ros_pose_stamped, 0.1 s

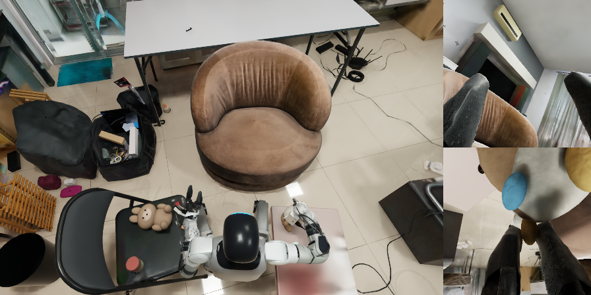R 270 -332 474, 39 -31 -87, 67 74 4, 10. L 255 195 656, 69 -16 71, -59 -69 42, 61. Camera -171 46 1637, 56 3 -82, 5 -100 -1
right_pose: {position: {x: 0.2697, y: -0.3316, z: 0.4742}, orientation: {x: 0.350, y: 0.900, z: -0.075, w: 0.248}}
right_gripper: {position: 0.0098}
left_pose: {position: {x: 0.2553, y: 0.1955, z: 0.6561}, orientation: {x: 0.372, y: 0.079, z: 0.840, w: 0.386}}
left_gripper: {position: 0.0612}

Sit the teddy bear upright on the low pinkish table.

right_pose: {position: {x: 0.2728, y: -0.3415, z: 0.4820}, orientation: {x: 0.365, y: 0.890, z: -0.083, w: 0.261}}
right_gripper: {position: 0.0000}
left_pose: {position: {x: 0.2554, y: 0.1956, z: 0.6561}, orientation: {x: 0.373, y: 0.078, z: 0.840, w: 0.386}}
left_gripper: {position: 0.0611}
